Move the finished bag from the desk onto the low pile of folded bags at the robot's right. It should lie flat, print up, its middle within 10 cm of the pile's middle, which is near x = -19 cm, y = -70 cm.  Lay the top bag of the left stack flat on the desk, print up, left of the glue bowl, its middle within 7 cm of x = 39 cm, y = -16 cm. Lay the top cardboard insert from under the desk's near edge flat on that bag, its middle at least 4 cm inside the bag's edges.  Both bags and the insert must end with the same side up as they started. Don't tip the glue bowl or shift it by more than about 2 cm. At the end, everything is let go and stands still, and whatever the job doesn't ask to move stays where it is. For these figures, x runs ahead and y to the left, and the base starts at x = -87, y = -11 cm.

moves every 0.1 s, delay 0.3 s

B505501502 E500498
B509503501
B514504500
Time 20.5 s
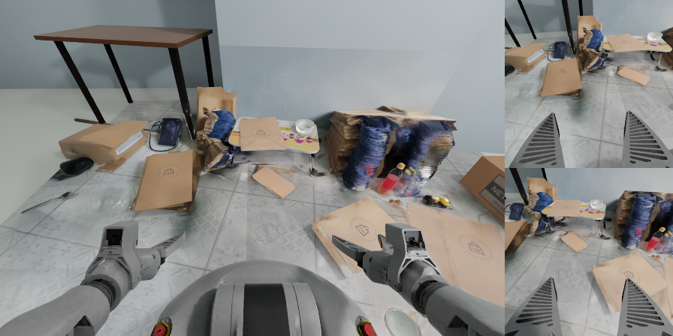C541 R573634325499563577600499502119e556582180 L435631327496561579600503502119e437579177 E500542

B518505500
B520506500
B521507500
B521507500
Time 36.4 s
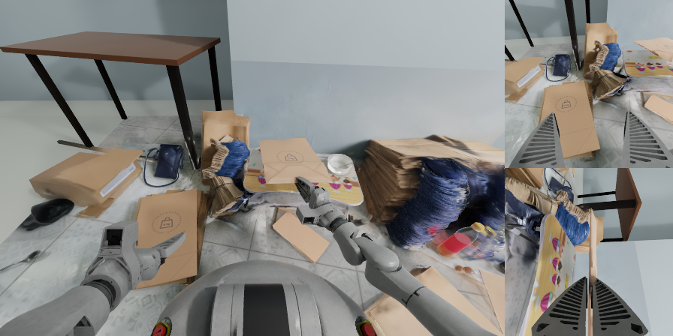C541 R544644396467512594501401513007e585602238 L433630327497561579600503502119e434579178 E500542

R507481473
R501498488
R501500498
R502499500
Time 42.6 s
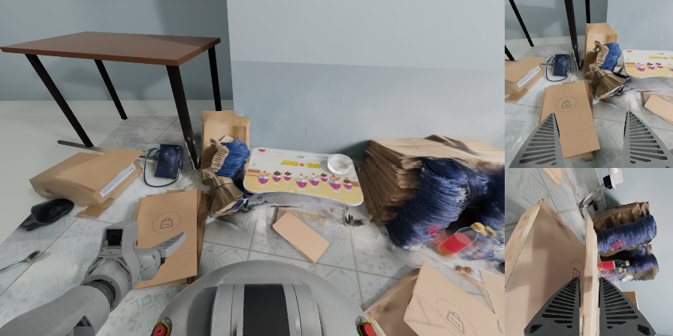C541 R639700269547538580539410519034e572589188 L433630327497561579600503502119e434579178 E500542

R495515502495499501510
R496516501495499500505
R496515500495499500500
R495517500495498500500
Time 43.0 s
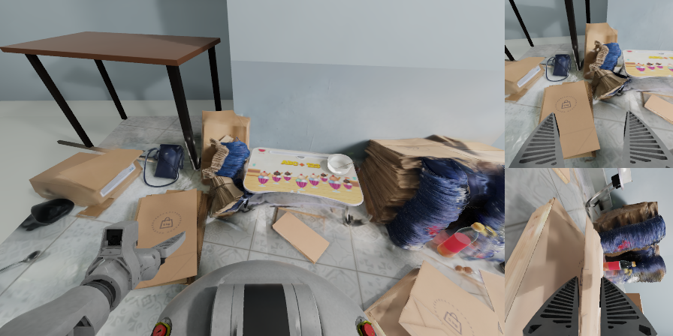C541 R637705269546541579540411523040e570591192 L433630327497561579600503502119e434579178 E500542

R496516500495498500500e495505507
R497516500495499500500
R494510494497500500500
R493504489
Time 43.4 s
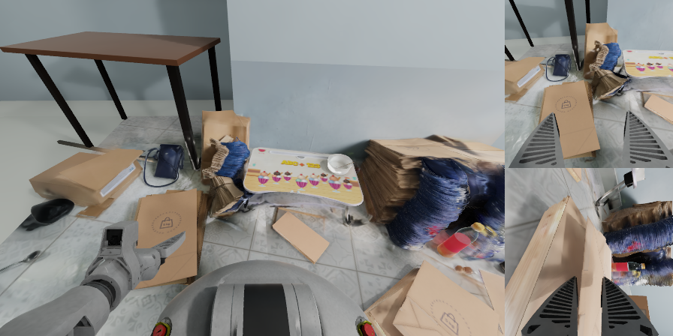C541 R635711269544546577540413530043e570592193 L433630327497561579600503502119e434579178 E500542

R492502486
R492502484
R491502484
R491502484
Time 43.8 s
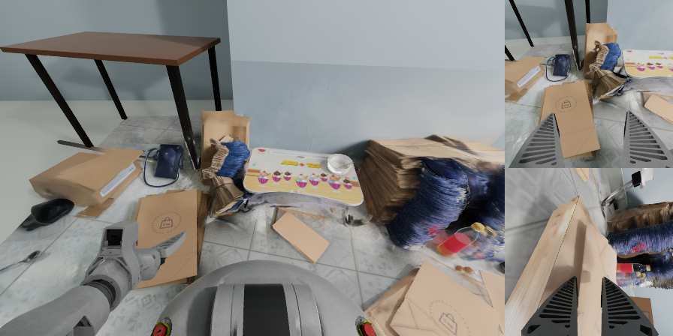C541 R634714267544548576539414532043e568593194 L433630327497561579600503502119e434579178 E500542

R490502484
R492502487
R489487483
R486472477
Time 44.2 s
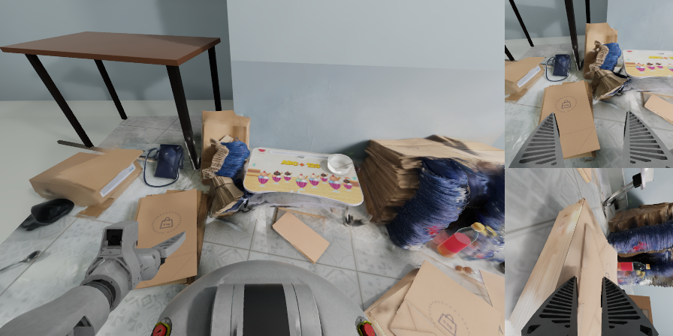C541 R631714262544548576539414532043e567592192 L433630327497561579600503502119e434579178 E500542

R492456476
R497447483e487449451
R499442486e487447457
R496443486
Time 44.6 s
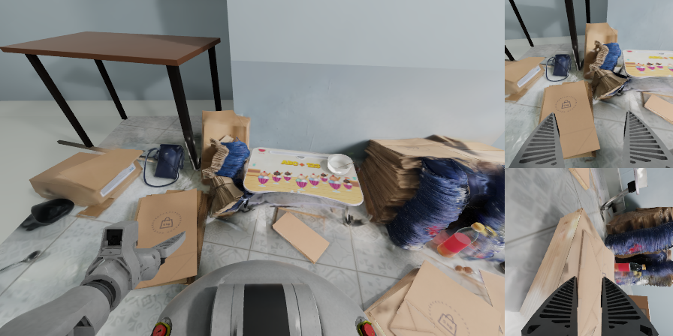C541 R626706258543548576539414532043e565584182 L433630327497561579600503502119e434579178 E500542

R498443487
R500442487
R500443488
R500443488
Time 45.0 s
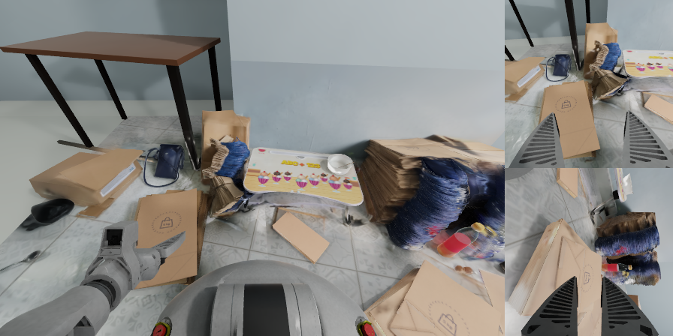C541 R625682255543548577539414532043e561564166 L433630327497561579600503502119e434579178 E500542

R500443489
R500443488
R501466490
R501490492
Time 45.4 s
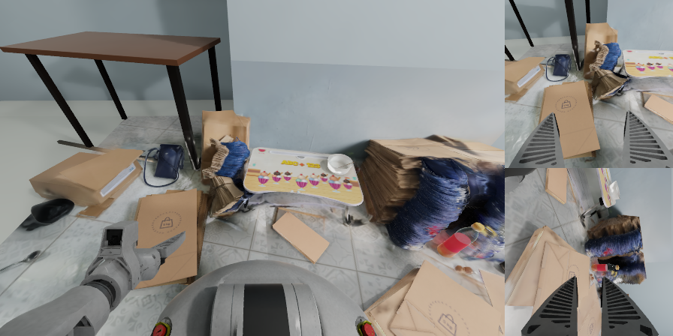C541 R624658253543548577539414532043e558544158 L433630327497561579600503502119e434579178 E500542

R501501497
R502501498
R502501498
hold
